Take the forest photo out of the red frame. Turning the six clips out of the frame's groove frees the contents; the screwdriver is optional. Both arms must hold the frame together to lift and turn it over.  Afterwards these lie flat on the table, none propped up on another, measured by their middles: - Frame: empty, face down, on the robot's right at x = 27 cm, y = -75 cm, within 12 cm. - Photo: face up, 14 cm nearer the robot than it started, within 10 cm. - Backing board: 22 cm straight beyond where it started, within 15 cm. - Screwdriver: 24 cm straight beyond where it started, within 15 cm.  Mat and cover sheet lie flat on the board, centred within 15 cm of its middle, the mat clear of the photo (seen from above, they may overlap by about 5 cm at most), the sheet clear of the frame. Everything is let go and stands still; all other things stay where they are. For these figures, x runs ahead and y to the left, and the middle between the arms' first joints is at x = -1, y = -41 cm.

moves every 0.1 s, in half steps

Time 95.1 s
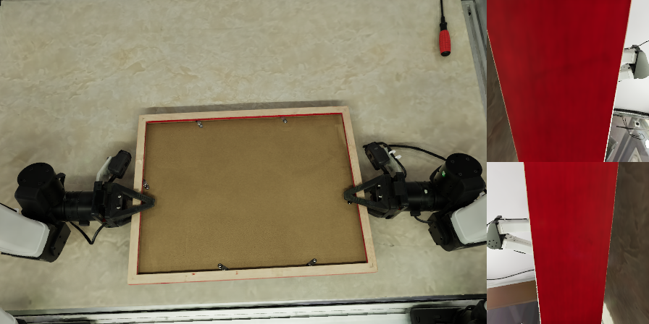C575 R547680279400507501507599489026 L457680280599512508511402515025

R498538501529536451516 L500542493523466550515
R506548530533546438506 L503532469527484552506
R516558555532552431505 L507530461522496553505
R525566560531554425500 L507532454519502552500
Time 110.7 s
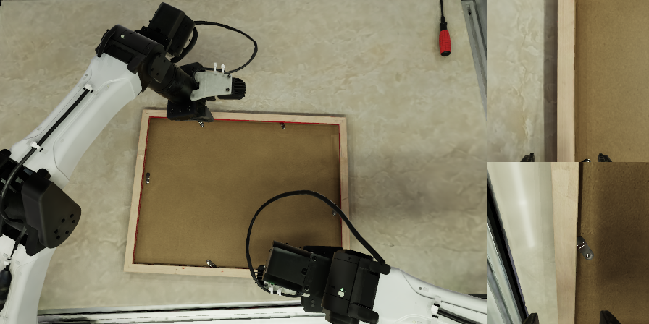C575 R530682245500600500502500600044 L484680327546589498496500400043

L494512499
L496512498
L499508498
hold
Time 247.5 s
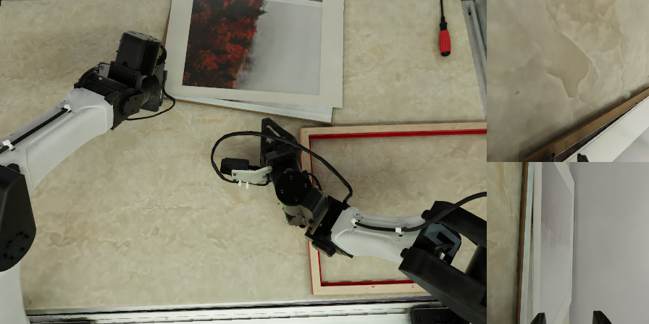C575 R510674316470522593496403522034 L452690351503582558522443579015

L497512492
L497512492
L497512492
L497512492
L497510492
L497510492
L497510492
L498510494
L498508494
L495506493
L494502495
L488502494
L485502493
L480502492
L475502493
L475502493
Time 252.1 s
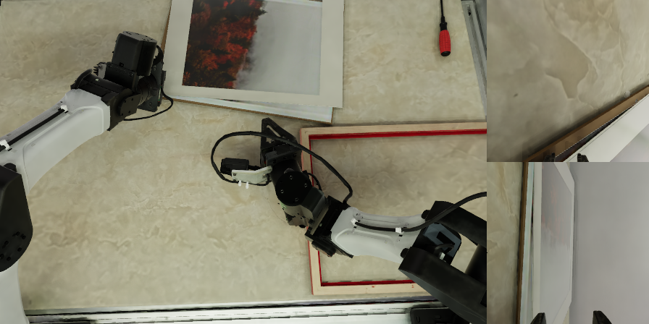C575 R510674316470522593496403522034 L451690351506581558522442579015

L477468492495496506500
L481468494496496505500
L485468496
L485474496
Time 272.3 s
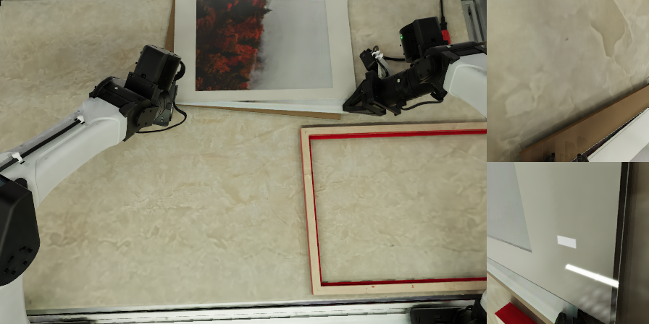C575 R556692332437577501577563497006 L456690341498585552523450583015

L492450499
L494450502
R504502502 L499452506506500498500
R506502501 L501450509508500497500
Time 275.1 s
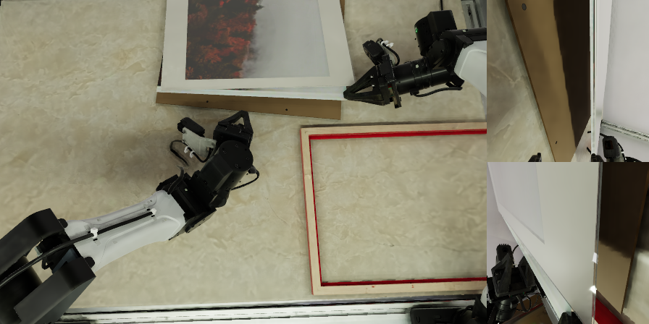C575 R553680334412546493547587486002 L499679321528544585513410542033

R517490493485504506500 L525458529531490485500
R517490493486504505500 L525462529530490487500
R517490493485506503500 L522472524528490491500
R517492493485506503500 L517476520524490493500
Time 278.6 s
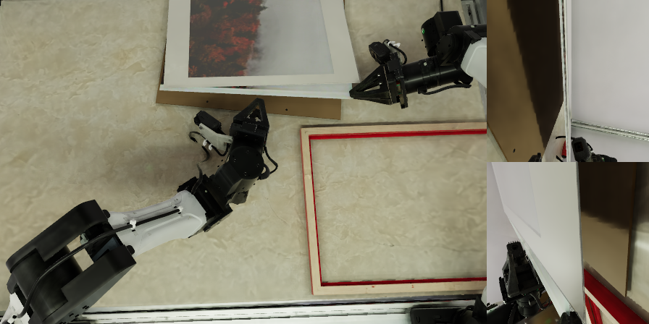C575 R555678333410542492543588478002 L507675327527524593503403524033

L507512541
L509508545
L502502545
L499496537
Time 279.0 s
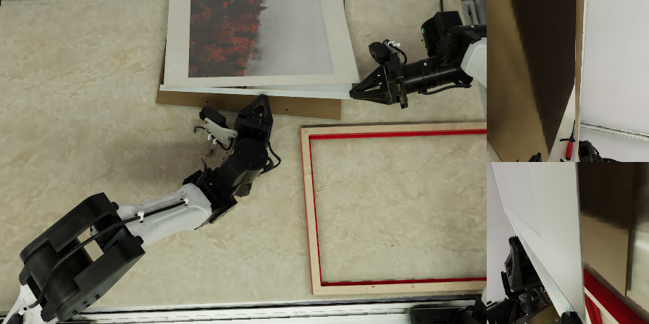C575 R555678333410542492543588478002 L509678331528525593504403525033

L498494533503498500495
L499496530501498502495
L500496532501498502490
L500498534501498502491
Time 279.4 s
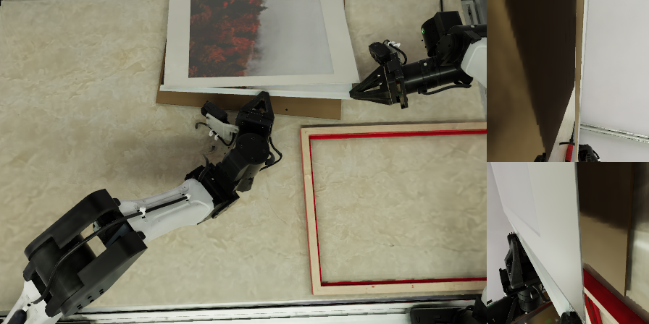C575 R555678333410542492543587478002 L510678333528525593504403525024

L497496534503498500493
L497498527503498500490
L495496521503498500491
L495492518503498500495
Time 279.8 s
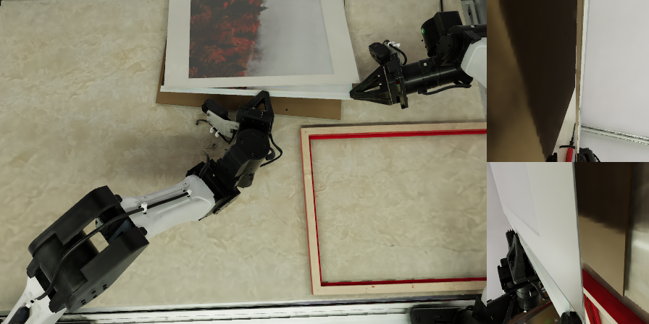C575 R555679333410543491544587478002 L510679335528525593503403525012

L495492518
L495492518
L496492515
R498496501 L495494511501498502495
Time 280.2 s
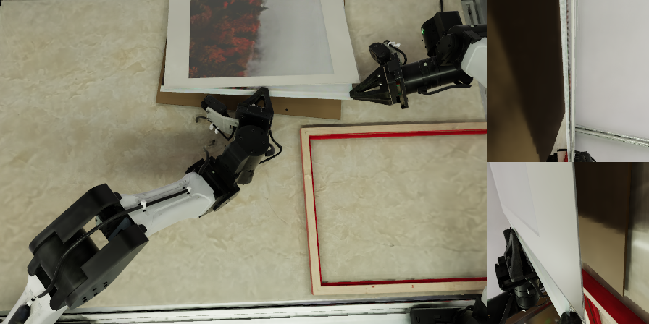C575 R555679333410543491544587477002 L510678336527524593503403524011

L498498504500500500495
L500500500500500500495
L502500499500500500495
hold
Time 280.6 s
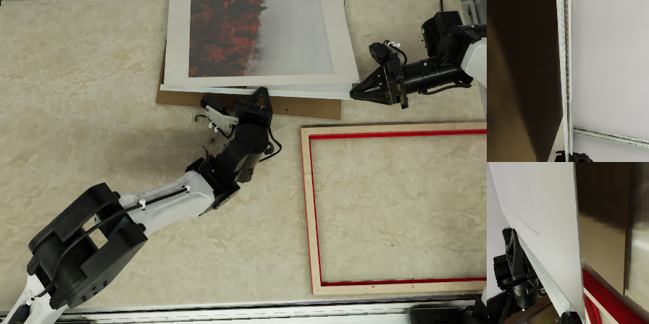C575 R555678333410543491544587477002 L510678337527524593503403524001

hold
L500504497
L500504497
L500504497498500501505
L500504497
L500504497
L500504497
L500504497
L500504497
L499504498
L499504498
L499504498
L499504498
L499504498
L497504500
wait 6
R500500500501500502523
R500500500501500502523
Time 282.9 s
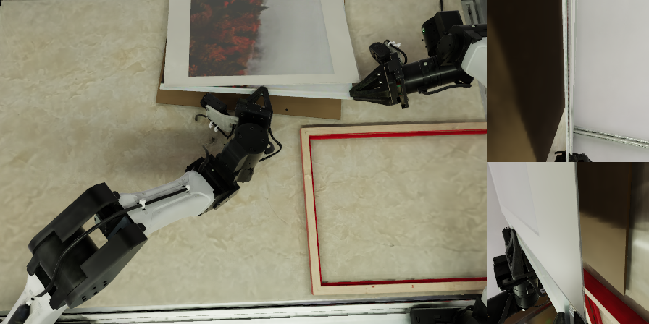C575 R555678333410543492544587477016 L510677337527524593503403524001

R500500500501500502516
hold
hold
hold
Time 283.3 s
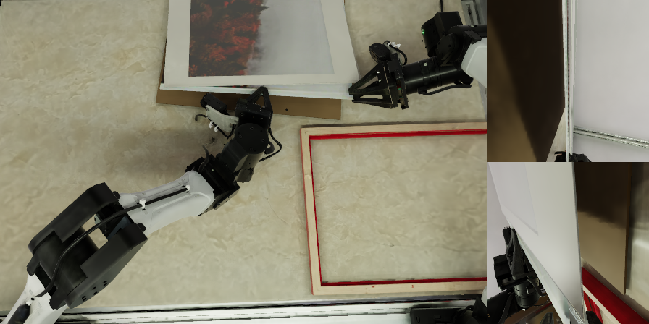C575 R555678333410542491543587476024 L510677337527524593503403524001

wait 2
R522500497
R544498493
R562494484
R574488477
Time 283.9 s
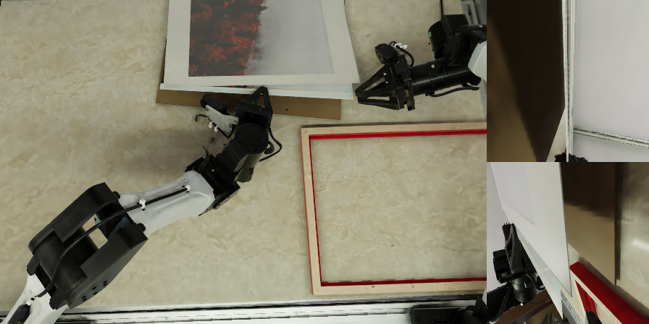C575 R560678332410542492543588478024 L510677337527524593503403524001

R577482471
R571478462
R559462462508490480537 L499484488493500500500
R550452463519482460537 L498468477486500500500
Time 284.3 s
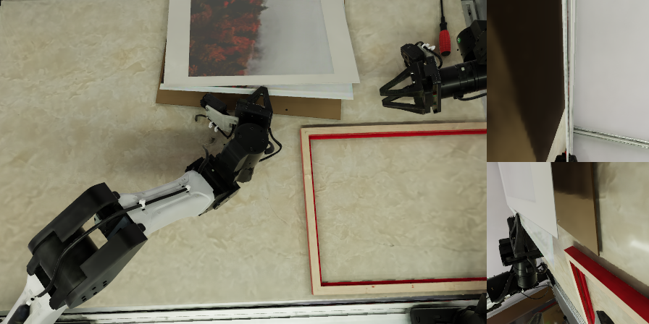C575 R570673329410543494543588481049 L509677337527525593503403525001

R545444464528478442523 L496452466480500502500
R549442461534478433500 L495442462475500503500
R555452459534482427500 L491450445480502502500
R557470453531486425500 L486466431481504504500
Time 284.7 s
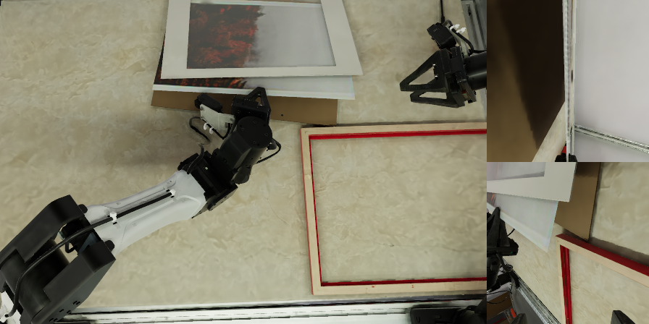C575 R576659325425566499566575502060 L507669332526534590503406535001

R560484456532492424500 L481476421485506503500
R566490461537498423500 L481474421487506502500
R569490466542504424500 L477482426492506503500
R571484472545510425500 L475492432497506502500
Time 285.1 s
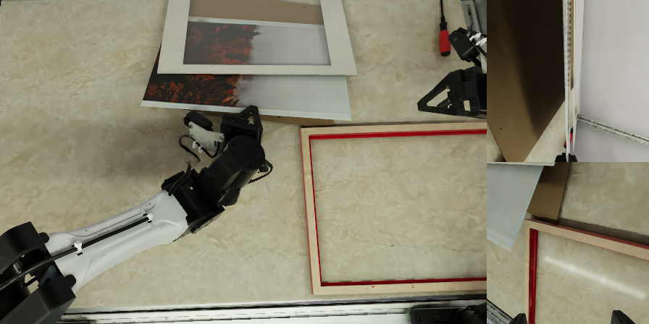C575 R582652314448584511585550517060 L503666320528540587504408540001

R574482477547516428500 L471500435
R576482483548522430500 L472500439503506500500
R577484485551530433500 L472500439504506499500
R578482487552536435500 L470498440504506499500
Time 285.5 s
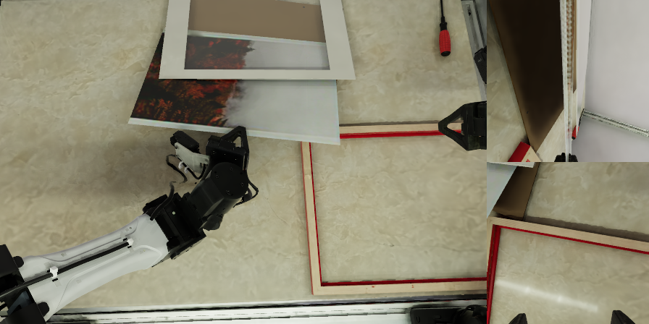C575 R588646305474590535596519522060 L497667310530540587505409540002

R564488504539530451500 L484494460504504499500
R552492525526526467500 L495492479
R540502540514522478500 L505492494
R532518536504518485500 L505496497
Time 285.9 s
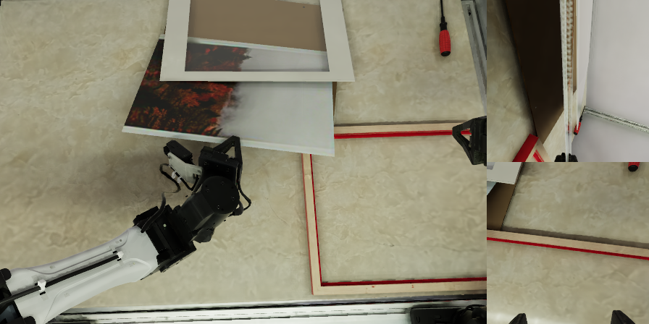C575 R592642303487586549598505519060 L495667307531540586506409540002

R526520531501516487500 L505496497
R524518527499514488500 L505496497
R520516522499512491500 L505496497
R515508514500508493500 L505496497
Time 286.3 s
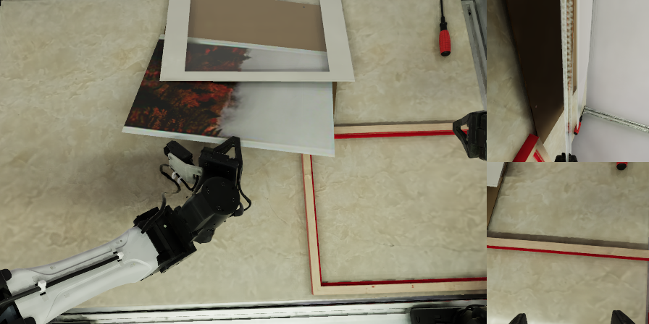C575 R594645306492587549599501514060 L495667307531540587506408540001

R510498508502506496500 L503496498
R504496502 L504496499
L503496500
L503496500
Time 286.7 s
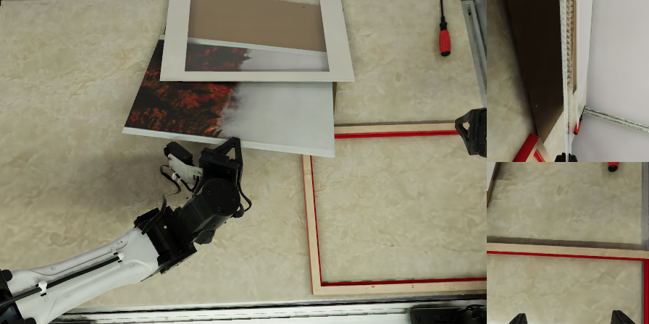C575 R595645306495587550599499511060 L496667306531540587506408540001

L503496500
L503496500
L503496500
L503496500
L503496500
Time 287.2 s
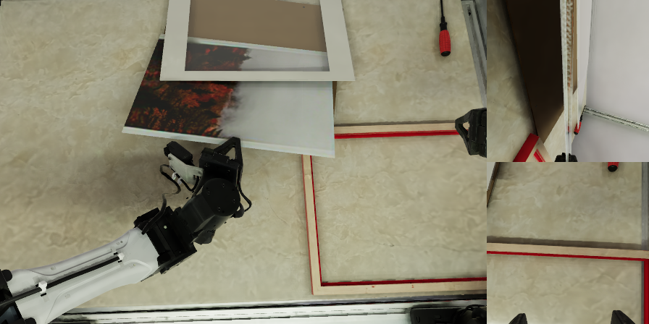C575 R595645306495587550599499511060 L496667306531539587507408539001

L503496500
L503496500
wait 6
L482498478505500497500
L462500456510500493500
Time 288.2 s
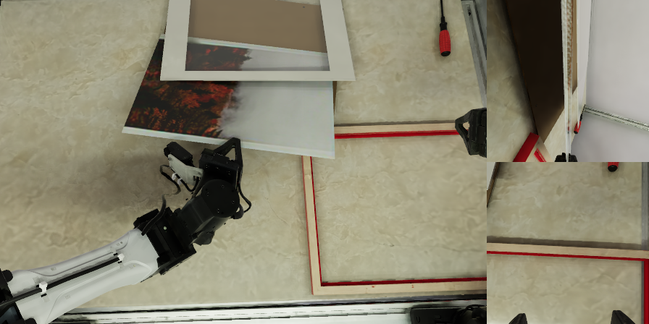C575 R595645306495587550599499511060 L495667305532538587506408538001

L460500453510500493500
L452498448509500496500
L448500451509498496500
L453498460509496496500
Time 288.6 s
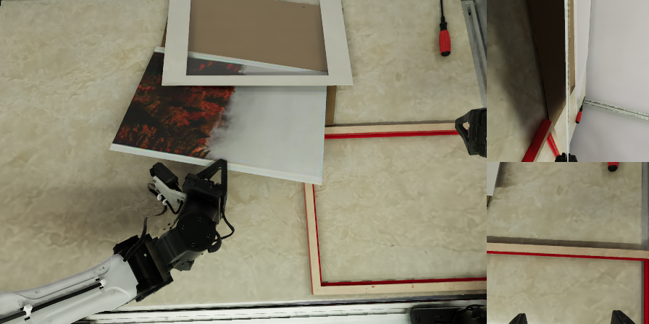C575 R595645306495587549599499511060 L489669295535535587507407535001

L452498456509496496500
L450500452509496496500
L454498462508494497500
L450498457508494497500
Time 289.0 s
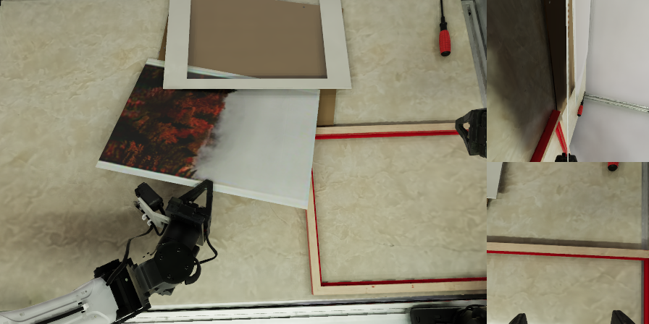C575 R595645306495587549599499511060 L483670286537532587507406532001

L449500455509494496500
L452500463507494495500
L456500462508494494500
L462500463508494494500
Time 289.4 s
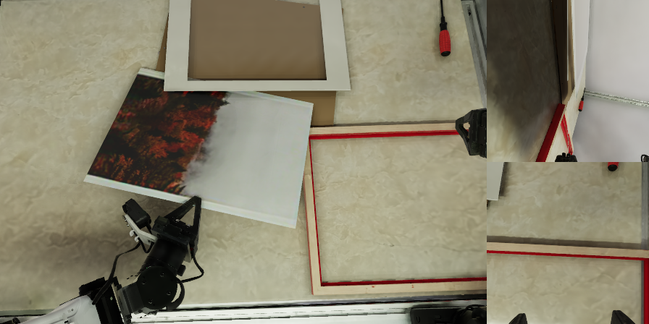C575 R595645306495587549599499511060 L477671279539530587507405529001

L457504452510494493500
L456504448510494493500
L462506449510492493500
L469510449508492494500
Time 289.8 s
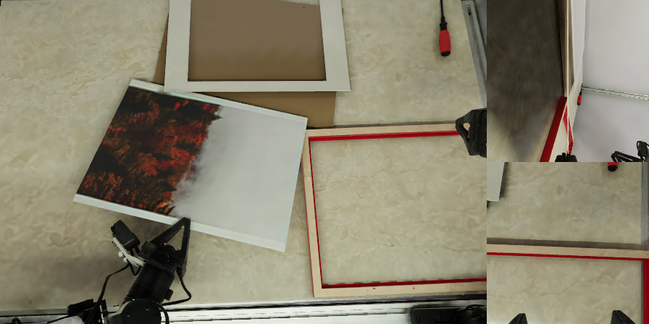C575 R595644306495587549599499511060 L473672269540525588507403524001

L472514449508492494500
L472518453508492494500
L475516471505490494500
L477516477504490495500
